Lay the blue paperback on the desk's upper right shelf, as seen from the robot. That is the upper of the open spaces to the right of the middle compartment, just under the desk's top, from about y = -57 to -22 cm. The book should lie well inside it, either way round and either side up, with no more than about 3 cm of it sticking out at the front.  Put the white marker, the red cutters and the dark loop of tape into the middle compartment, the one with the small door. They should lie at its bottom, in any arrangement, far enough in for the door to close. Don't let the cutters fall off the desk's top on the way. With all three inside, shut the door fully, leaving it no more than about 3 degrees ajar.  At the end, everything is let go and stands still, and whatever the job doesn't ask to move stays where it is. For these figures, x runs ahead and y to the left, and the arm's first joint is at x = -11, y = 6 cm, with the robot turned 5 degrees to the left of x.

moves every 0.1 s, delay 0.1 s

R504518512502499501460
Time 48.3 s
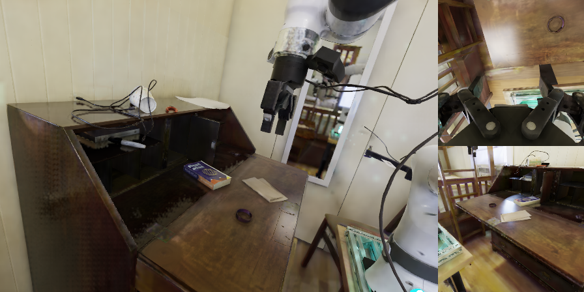C519 R537534368493598482559519579087e655455342

R508536524505498502460
R512552536507496503460
R515560544509495503460
R516562546510495503465
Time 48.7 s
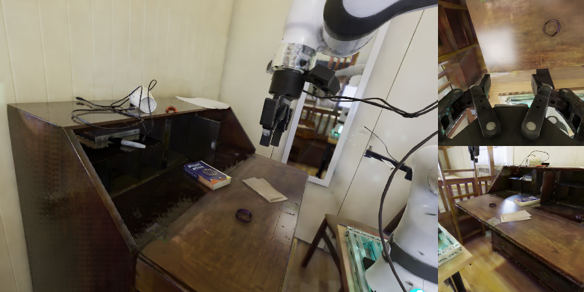C519 R538543373492599485558517580062e654455343

R516561546510494503474
R515560546510494503483
R515559546510494504492
R514560545510494504500
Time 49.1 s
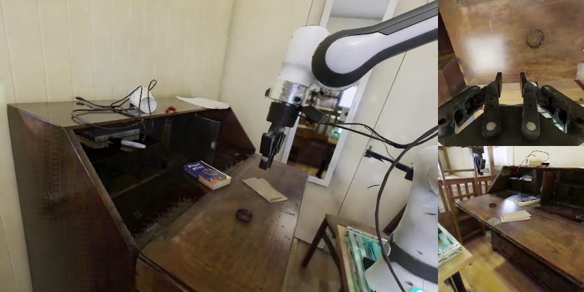C519 R542562385490599493554511583031e651454344

R514560545510494503500
R510563541509494503500
R506565538509494502500
R499566532508495502500
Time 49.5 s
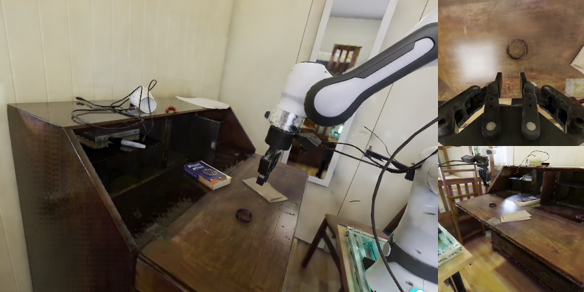C519 R546579397487599501550506586031e643453348

R494567527507495501500
R491557521505496501500
R491548517504496500500
R492530514503497500500
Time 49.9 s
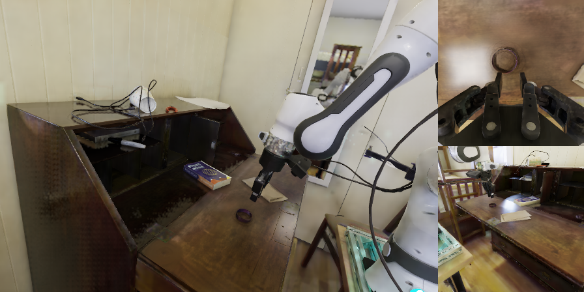C519 R546599402485599506548502588031e626453357

R492514512502497500500
R492503511502498501500
R493498510502498501500
R495497509502498501500
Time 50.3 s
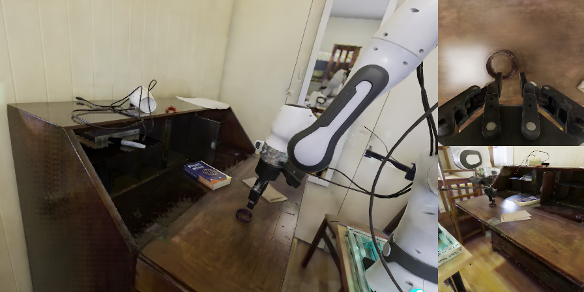C519 R545604403486599507547501588031e619455360

R496497508
R497498507
R498500505
R500501504
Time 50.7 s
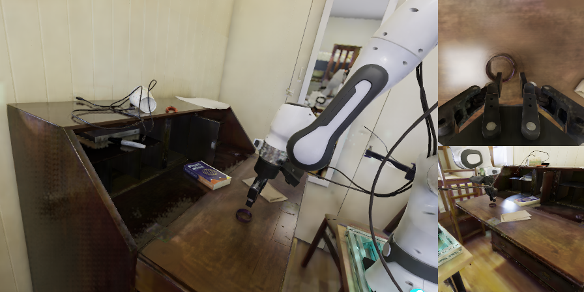C519 R544603405485599508546500589031e619455360

R500501502
hold
hold
hold
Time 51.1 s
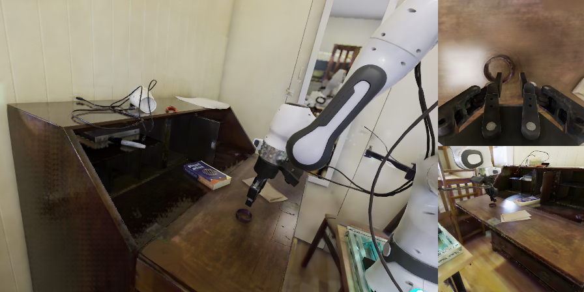C519 R544603406485599508546500589031e618455361

hold
R499511500
R498522500
R497530501
R496535500
R496526500
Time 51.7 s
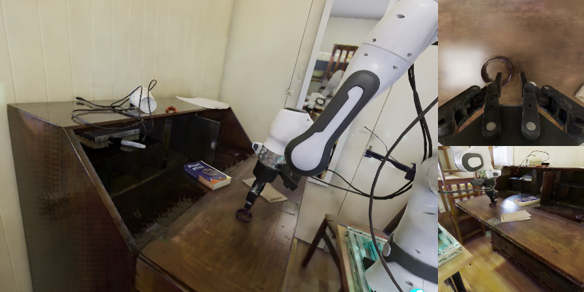C519 R544608406485598509545499589031e614456363

R495517499
R496507499
R496501499
R497499498499501501468
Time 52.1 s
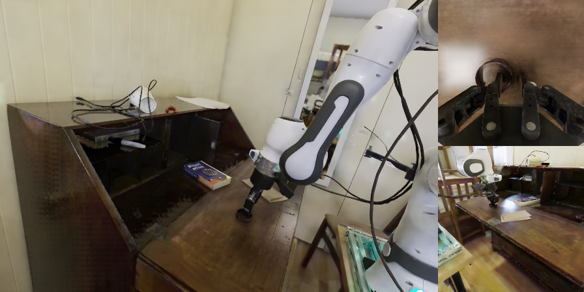C519 R543613406486599509545499589031e608459366

R498498498499501501468
R499499498499501501472
R500499498499501501481
R500499499500500500490
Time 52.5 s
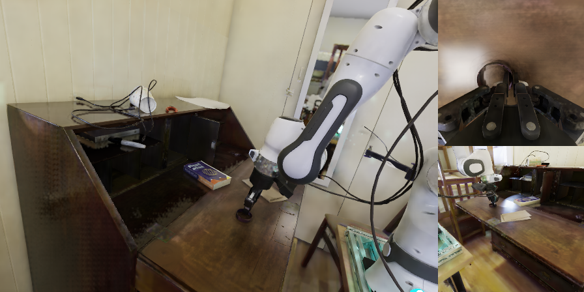C519 R543613406485599508546500589004e608459366

R501499499500500500495
R501499499500500500495
hold
R501482500
R500464500
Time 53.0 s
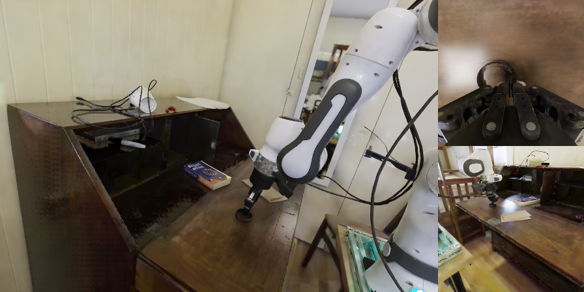C519 R542613406484598508546500589004e609458365

R491452510501501501496
R484446518502502502496
R471457532503505505496
R462473542504506506496
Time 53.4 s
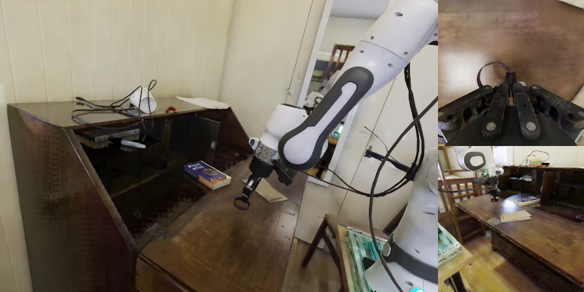C519 R537600411480597511546500589004e614456363

R456488550504507506496
R451498555504508506496
R446504559505509507496
R443507561505509508496
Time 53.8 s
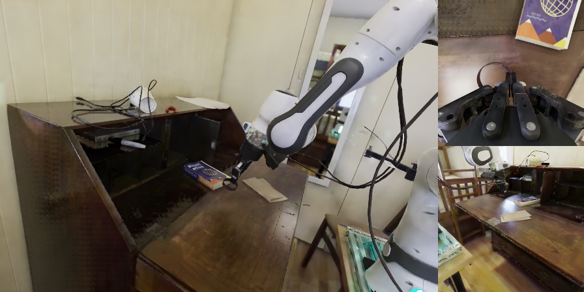C519 R525594426473595517550498587004e611458366

R441508562505509508496
R440508562505509509496
R438508562506508511496
R437510562507508512496
